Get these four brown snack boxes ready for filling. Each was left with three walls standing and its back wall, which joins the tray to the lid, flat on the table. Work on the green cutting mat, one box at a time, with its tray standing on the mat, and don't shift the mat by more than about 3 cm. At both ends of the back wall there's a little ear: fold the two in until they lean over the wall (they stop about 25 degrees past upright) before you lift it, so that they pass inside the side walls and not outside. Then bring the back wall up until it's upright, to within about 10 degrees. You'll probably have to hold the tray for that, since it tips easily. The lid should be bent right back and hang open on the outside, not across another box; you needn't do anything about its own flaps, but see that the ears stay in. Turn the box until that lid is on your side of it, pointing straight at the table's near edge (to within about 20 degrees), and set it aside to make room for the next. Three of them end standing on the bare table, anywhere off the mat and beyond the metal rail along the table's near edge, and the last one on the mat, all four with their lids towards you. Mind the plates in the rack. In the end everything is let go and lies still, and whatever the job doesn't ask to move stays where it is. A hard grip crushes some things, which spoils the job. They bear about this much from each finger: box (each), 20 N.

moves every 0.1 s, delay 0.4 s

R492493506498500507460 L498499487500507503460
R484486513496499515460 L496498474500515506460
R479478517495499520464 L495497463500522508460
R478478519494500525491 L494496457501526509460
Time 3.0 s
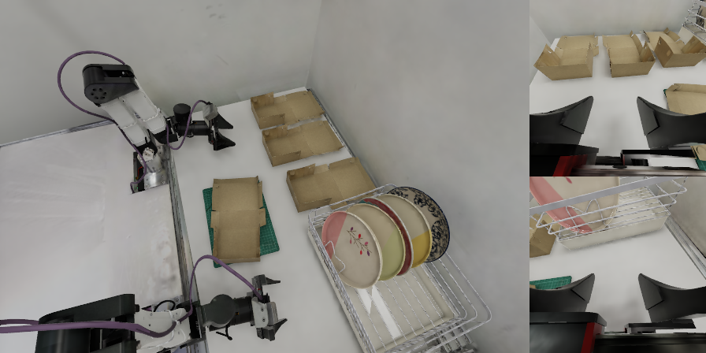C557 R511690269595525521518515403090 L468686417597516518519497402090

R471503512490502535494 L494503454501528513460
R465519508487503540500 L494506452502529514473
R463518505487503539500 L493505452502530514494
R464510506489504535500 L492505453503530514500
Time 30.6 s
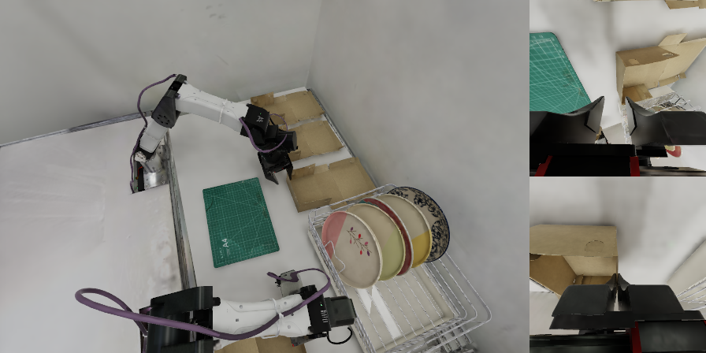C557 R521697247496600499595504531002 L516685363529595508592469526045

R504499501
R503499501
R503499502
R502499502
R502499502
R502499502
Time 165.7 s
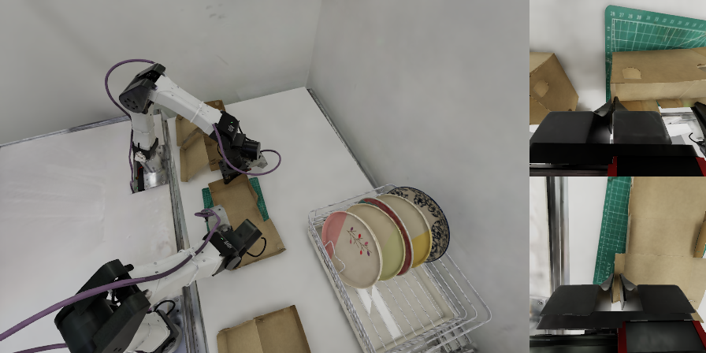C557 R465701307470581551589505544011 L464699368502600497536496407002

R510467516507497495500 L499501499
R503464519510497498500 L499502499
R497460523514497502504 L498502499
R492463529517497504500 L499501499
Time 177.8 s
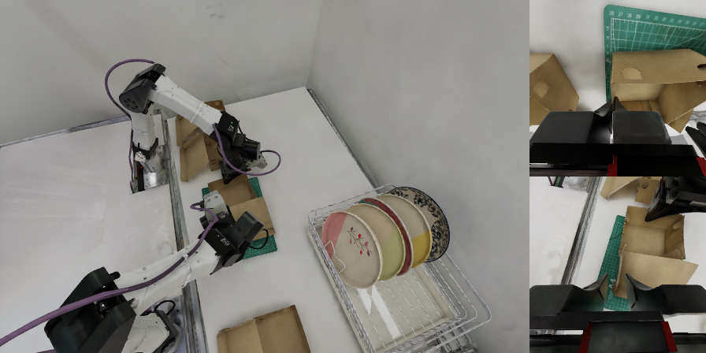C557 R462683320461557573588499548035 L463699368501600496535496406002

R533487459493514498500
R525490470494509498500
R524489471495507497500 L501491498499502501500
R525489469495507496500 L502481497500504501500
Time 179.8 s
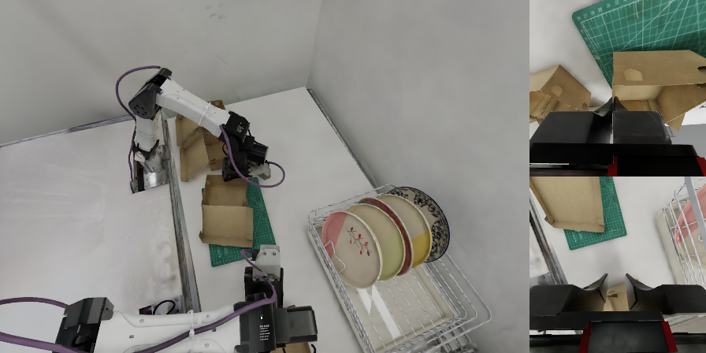C557 R499672276502571570600500497035 L465692366491600499497499400002

R500496494497500501500 L529480485496520492500
R501496495497500501500 L529481483496523492500
R501497495 L528481483496524492500
R501498496 L528481484496525492500
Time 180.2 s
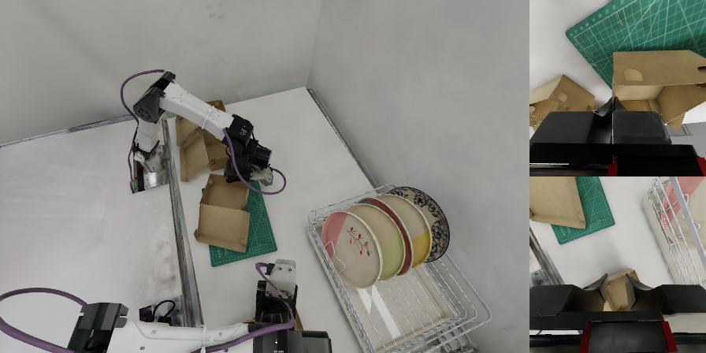C557 R504671268508572569599499489035 L467692365491600500485498401002

R500500497 L527481485496525492500
R499501498 L527480485496525492500
L526481485497525492500
L526481484497525492500
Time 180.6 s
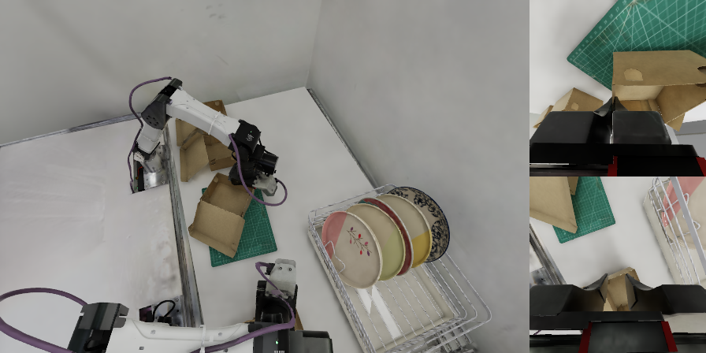C557 R505670267507574567599499490035 L473692362491600501458497409002

L526481485496525492500
L525482485496524493500
L525483486496524493500
L525485485496525493500
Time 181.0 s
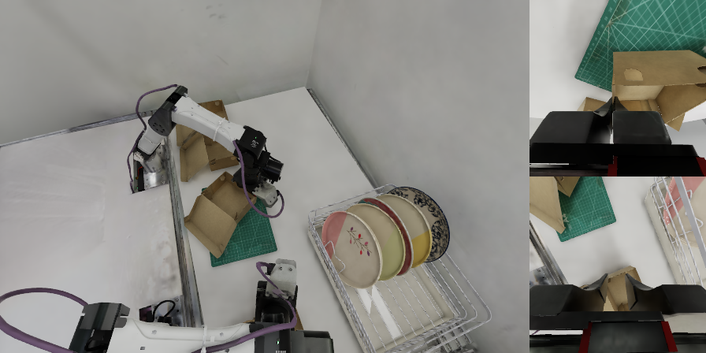C557 R504671267506574566599501490035 L478692359491600502435496424002

L523492486496522493500
L521497487496519493500
L519498487496515492500
L520494488495509491500
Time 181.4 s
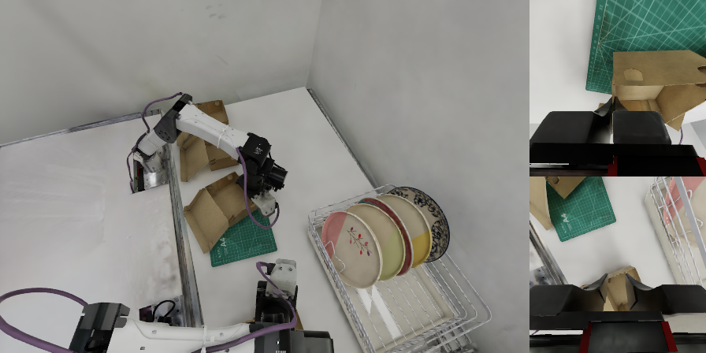C557 R504671267506574566599501490035 L482693357491600503417494444002

L519494489495504491500
L516495490495501492500
L514497490496499492500
L513498491496498493500
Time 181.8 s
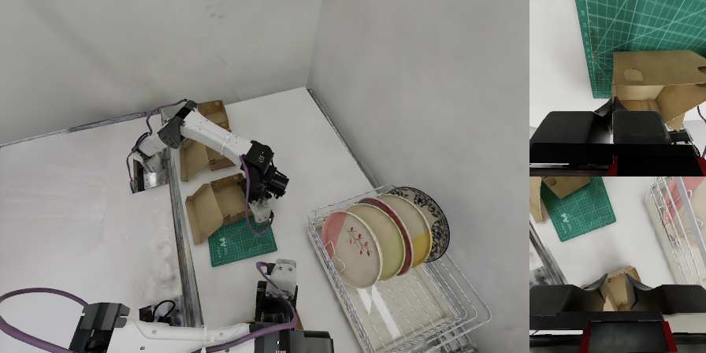C557 R504671267506574566599501490035 L484697356490599504408492462002

L513499491496497493500
L513500490495496492500
L513500489495496492500
L513499489495496492500
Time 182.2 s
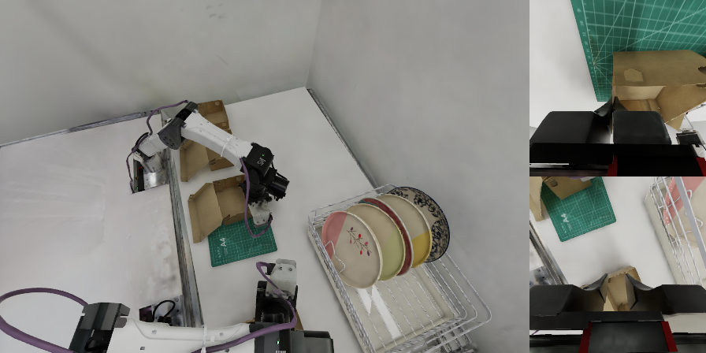C557 R504671267506574566599501490035 L485699356491599504406493465002

L513499489495496493500
L513499489495496493500
L513499489495496493500
L513499489495496493500
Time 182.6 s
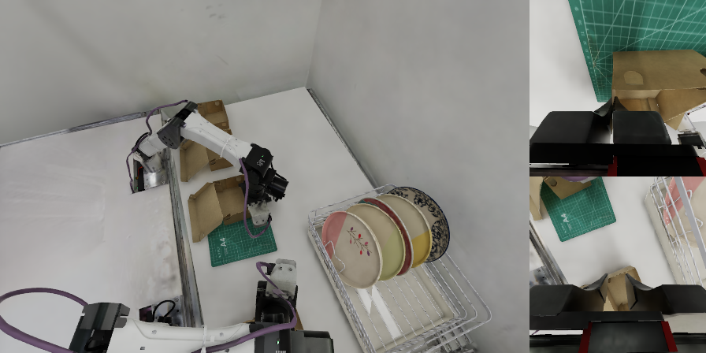C557 R504671267506574566599501490035 L485699356491600505406494466002

L513499489495496493500
L513499489495496494500
L513499489495496493500
L513499489495496493500
L513499488495496493500
L513499488495496494500
L513499489495496493500
L513499489495496493500
L513499489495496493527
L513499489495496493527
L514498489495496493522
L513491489495496493500
L509489491495496495500
L506488494496497497500
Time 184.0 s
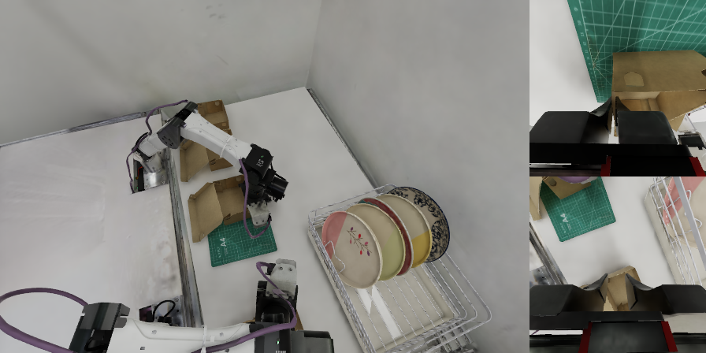C557 R504671267507574566599500490035 L485701356491600505406494466027

L504488496497497497500
L503474498495498497517
L500462501493499496517
L498444505490500495512
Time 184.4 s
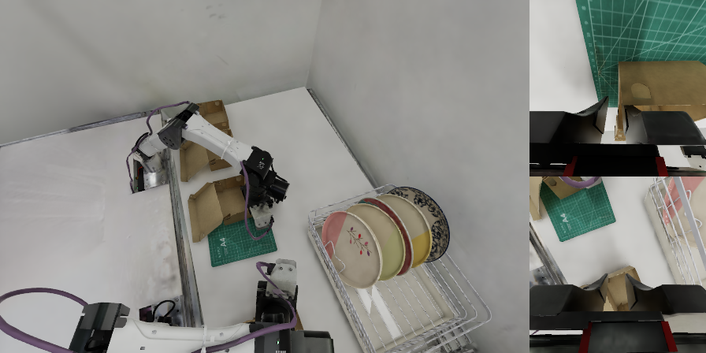C557 R504671267507574566599500490035 L487702354495600502407496465028

L496429511487500493500
L489428525485500489500
L483436537485501487500
L479456538488502489500
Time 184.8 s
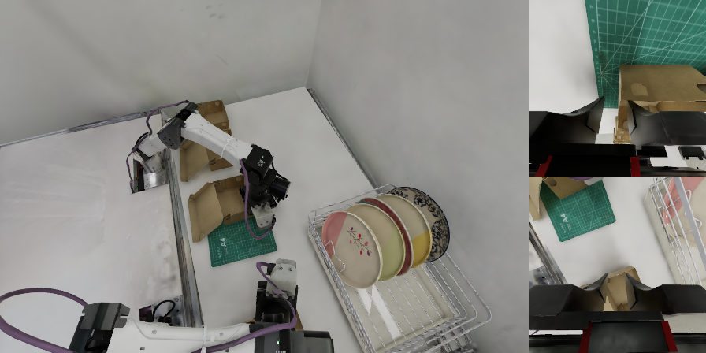C557 R504671267507574566599500490035 L488698352498600497407496463045

L487472529490503490500
L496488518492505492500
L497499513495505495500
L497500512496505496500
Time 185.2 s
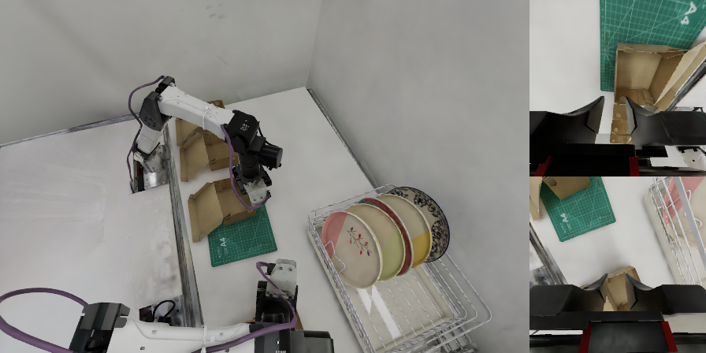C557 R504671267507574566599500490035 L483677360508598483408501460045

L498496512497504495500
L498492511496503494500
L498492511497503494500
L497493511497503495500
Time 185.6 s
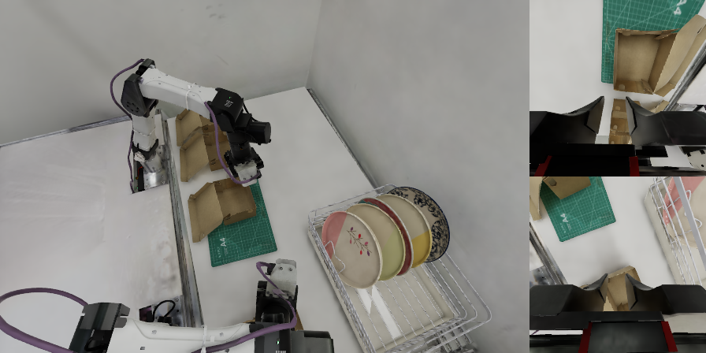C557 R504671267507574566599500490035 L481674364513596477408503461045

L497495511498503496500
L498497509498503497500
L499499507499502497500
L500500506499502498500
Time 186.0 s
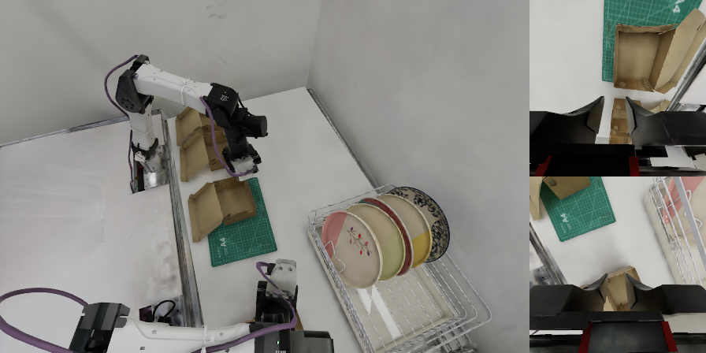C557 R504671267507574566599500490035 L480672366516595474408505461045

L500501505
L500500505
L500500506
L500500505
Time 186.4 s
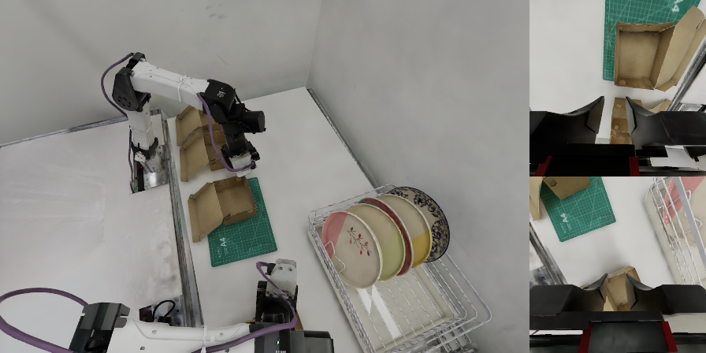C557 R504671267507574567599500490035 L479671367517595473408506461045

L500499503
hold
hold
hold
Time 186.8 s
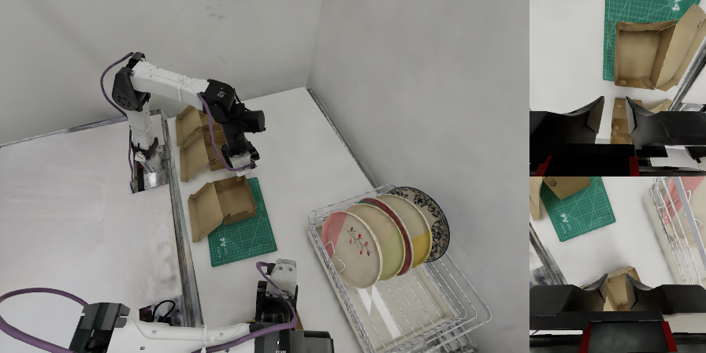C557 R504671267507574567599500490035 L479671368518594472408506462045

hold
hold
hold
hold
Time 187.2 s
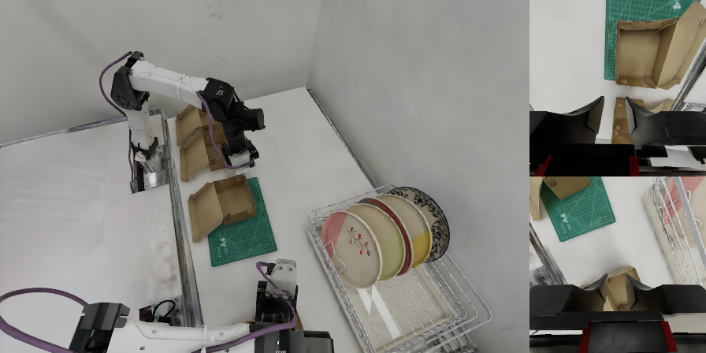C557 R504671267507574567599500490035 L480671368519594472407507463045

hold
hold
hold
hold
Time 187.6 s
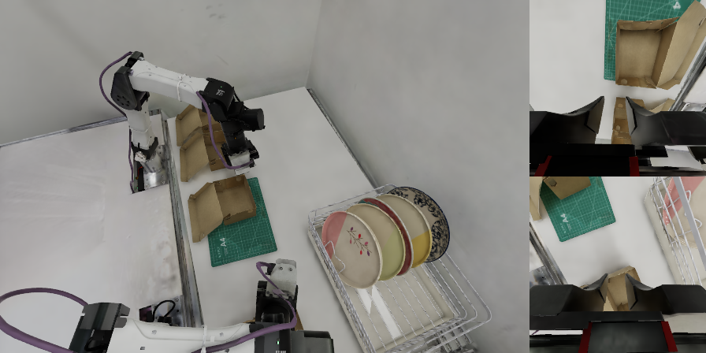C557 R504671267507574567599500490035 L480671368519594472407507463045

hold
hold
hold
hold
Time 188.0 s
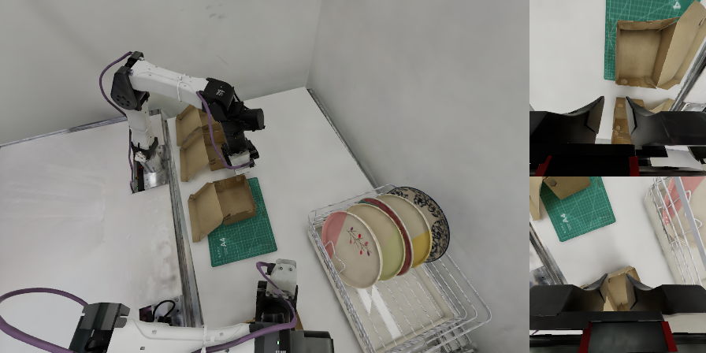C557 R504671267507574567599500490035 L480671368519594472407507463045

done
